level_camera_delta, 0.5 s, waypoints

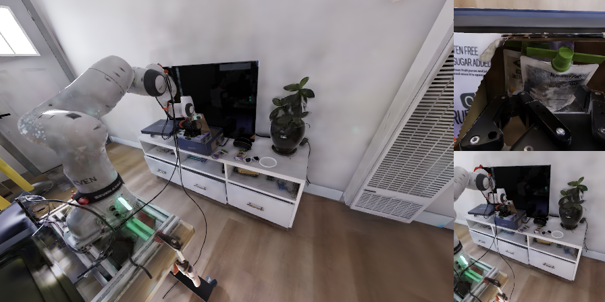R -310 542 1080, 0 100 1, -89 -1 46, 62. Camera 1121, -4 54 84, 100 7 0

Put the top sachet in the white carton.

R506503509503500497515
